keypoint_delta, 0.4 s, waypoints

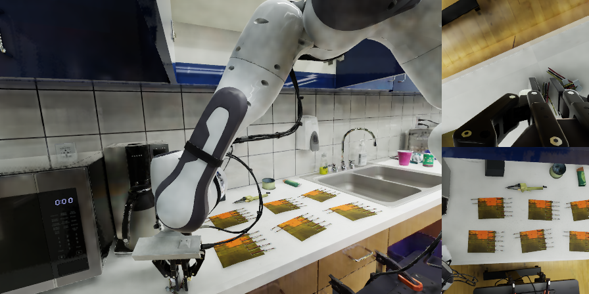R -120 407 410, 2 100 -1, -100 2 2, 18. Camera 424, -1 13 99, 100 5 0

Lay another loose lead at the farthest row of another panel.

R498506496489501502498499503
